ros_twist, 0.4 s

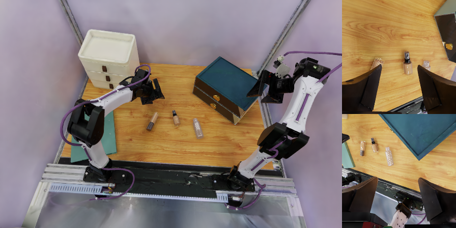R 313 -359 302, 45 45 -77, 6 -88 -48, 85. L 390 92 130, 53 -36 -76, 13 -86 50, 70. Camera -182 6 949, 51 1 -86, 5 -100 3

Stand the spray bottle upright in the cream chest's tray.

right_twist: {linear: {x: 0.000, y: 0.000, z: 0.000}, angular: {x: 0.00, y: 0.00, z: 0.00}}
right_gripper: {position: 0.085}
left_twist: {linear: {x: -0.043, y: -0.111, z: 0.019}, angular: {x: 0.04, y: 0.28, z: 0.01}}
left_gripper: {position: 0.070}
